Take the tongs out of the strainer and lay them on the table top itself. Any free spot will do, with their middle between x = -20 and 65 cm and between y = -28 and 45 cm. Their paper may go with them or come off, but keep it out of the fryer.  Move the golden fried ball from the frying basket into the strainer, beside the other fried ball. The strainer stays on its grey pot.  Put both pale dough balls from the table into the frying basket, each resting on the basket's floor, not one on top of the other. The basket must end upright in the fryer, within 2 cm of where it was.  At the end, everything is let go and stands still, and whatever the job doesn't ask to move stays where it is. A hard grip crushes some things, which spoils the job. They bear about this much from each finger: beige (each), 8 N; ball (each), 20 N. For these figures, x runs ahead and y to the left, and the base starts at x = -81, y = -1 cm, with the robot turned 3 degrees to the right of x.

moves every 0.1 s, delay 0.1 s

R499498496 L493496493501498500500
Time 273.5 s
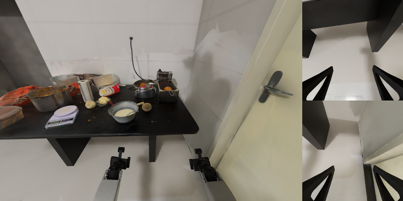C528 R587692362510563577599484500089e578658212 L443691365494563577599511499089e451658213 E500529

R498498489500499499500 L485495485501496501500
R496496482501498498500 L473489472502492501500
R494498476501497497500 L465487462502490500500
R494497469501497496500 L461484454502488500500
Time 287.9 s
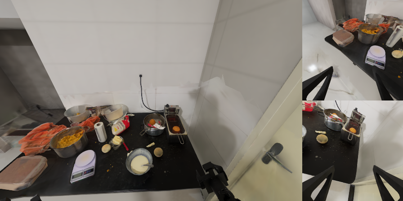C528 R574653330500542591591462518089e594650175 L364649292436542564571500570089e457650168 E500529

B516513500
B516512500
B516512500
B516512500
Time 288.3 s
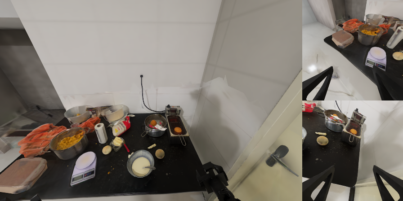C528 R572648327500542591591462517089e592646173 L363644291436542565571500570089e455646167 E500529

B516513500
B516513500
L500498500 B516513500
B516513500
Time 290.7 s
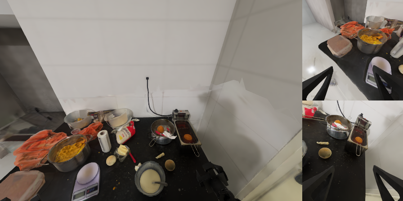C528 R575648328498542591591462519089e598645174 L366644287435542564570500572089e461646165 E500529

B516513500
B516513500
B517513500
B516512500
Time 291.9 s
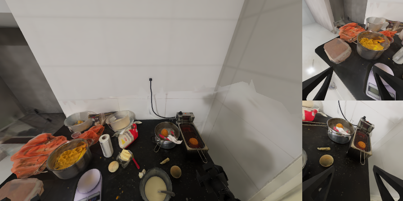C528 R576649328498542591591462519089e598647174 L367645288435542564570500571089e462647166 E500529

B516512500
B516512500
B516512500
B516513500
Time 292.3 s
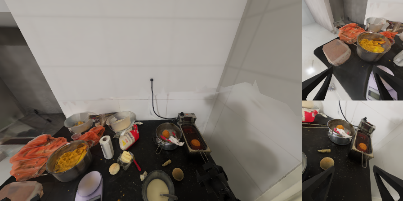C529 R577648329499542591591462518089e598646174 L367645290436542564571500571089e461646167 E500529

B516513500
B516513500
B516513500
B516512500
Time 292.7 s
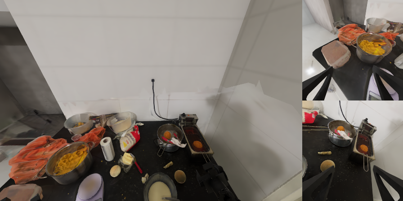C529 R575650324500542591591462517089e595647170 L366646287436542565571500570089e459648163 E500529

B516512500
B516512500
B516513500
B516513500
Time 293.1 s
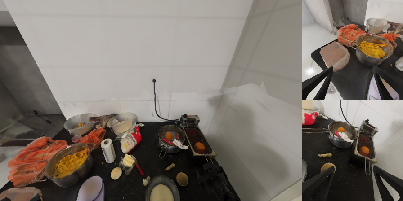C528 R575648327499542591591462518089e596645173 L365644289436542564571500571089e459645165 E500529

B516513500
B517513500
B516512500
B516512500
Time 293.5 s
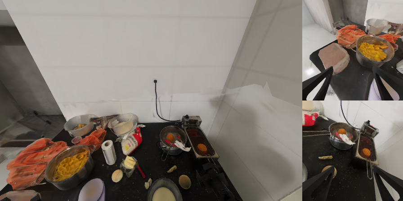C529 R574651327499542591591462518089e596648173 L365647289436542564571500571089e459649165 E500529

B516512500
B516513500
B516513500
B516513500
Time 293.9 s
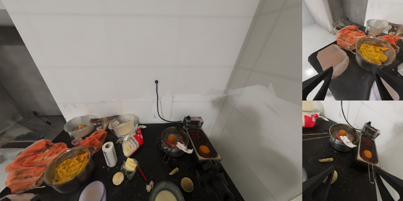C528 R574647328500542591591462517089e593645174 L364643292437542565571500570089e457645168 E500529

B516513500
B512509500
B509506500
B505504500
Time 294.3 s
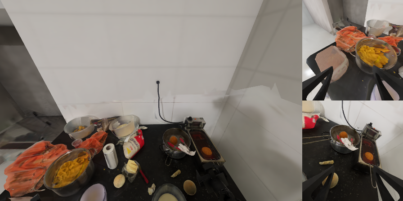C529 R577650328499542591591462518089e599647173 L368646289436542564570500571089e462647165 E500529

hold
hold
E400642
E400642
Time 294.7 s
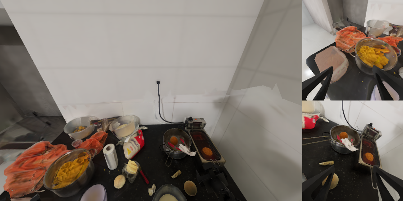C529 R577650327499542591591462518089e599647173 L368646288436542564570500571089e462647165 E495536

E436596
E485523
hold
hold
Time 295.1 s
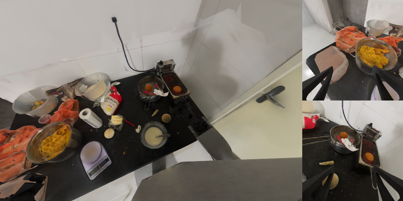C557 R542646341469542585580462548089e613643204 L358642234418542539543500590089e487643149 E480558

R494500507497499499460
R488501514494498498460
R481499525492496498461
R478496531491495499481
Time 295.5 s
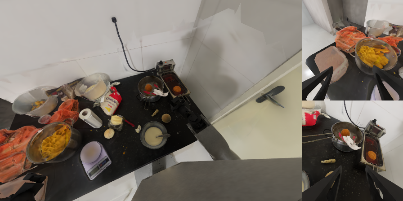C557 R538648344467550580577465553040e612645211 L358642234418542539543500590089e487643149 E480558

R482496528492496499500
R486495523494497499500
R487497520494497498500
R486499519494497498500e434517508
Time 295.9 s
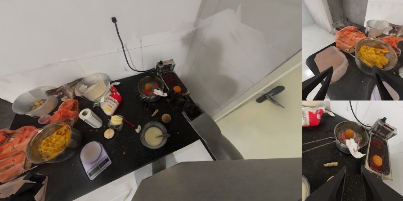C557 R532648353464559572573470561035e606649226 L358642234418542539543500590089e487643149 E480558

R481500525491498498500
R472503528486496499500e378518515
R463506537481494499500e374510539
R456505548478493498500e374502561
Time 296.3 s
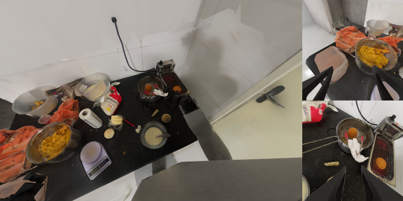C557 R528651358463566565569473567035e588653231 L358642234418542539543500590089e487643149 E480558

R450504555475492498500e381491579
R443504558472491498500e392481591
R441510558469490497500e407473599
R440516559467488496500e422465606
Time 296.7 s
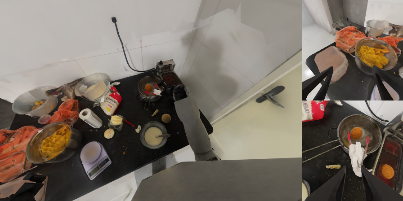C557 R519654370462577551565483574035e567653246 L358642234418542539543500590089e487643149 E480558

R441527556468491491500e426460599
R443537552469493486500e427455592
R450538543473495485500e435458577
R456538533477496485500e443461562
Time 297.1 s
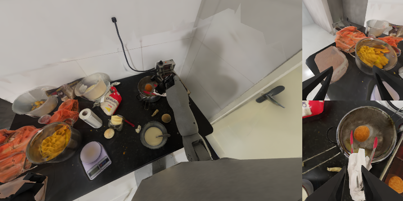C557 R511663381467589531560494580035e553647263 L358642234418542539543500590089e487643149 E480558

R465526523483497489500e457469545
R475512514490497493500e472478529
R485499507496498498500e486488513
R495494502
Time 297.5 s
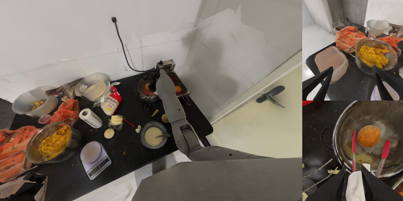C557 R500668387475595517557500582035e542640275 L358642234418542539543500590089e487643149 E480558

hold
R502502499
hold
hold
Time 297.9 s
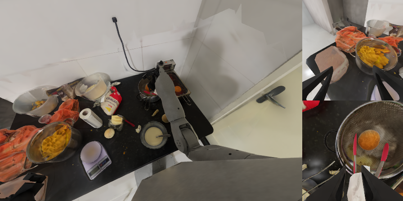C557 R501668387475595517557500582035e541640276 L358642234418542539543500590089e487643149 E480558

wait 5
R499507502499501499500
R498516504499501498500
R496525505498501497500
R492529504497500497500
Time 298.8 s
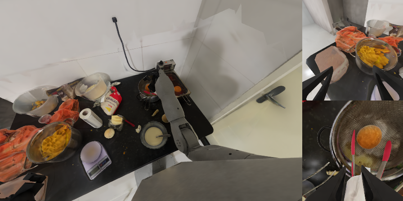C557 R503677388480597516559499581035e540639276 L358642234418542539543500590089e487643149 E480558

R491523503497500498500e484490504
R492513504e484490504
R491510503499500499500
R492511502
